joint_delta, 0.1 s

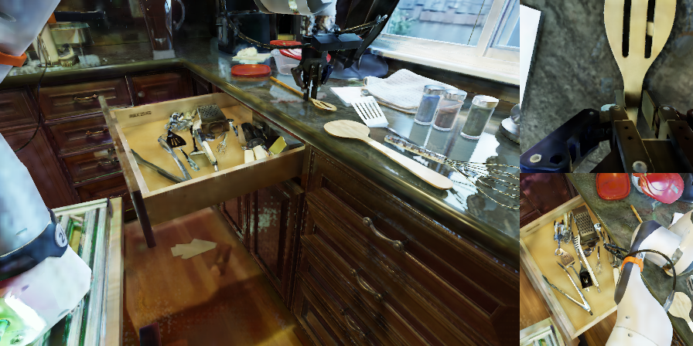R joints 14 44 18 -71 -13 115 -61, 670 336 15, 0 0 -100, -100 -6 0, 19. Camera 220 -392 293, 31 78 -55, 93 -37 0

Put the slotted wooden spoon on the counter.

R498495500496502502504481
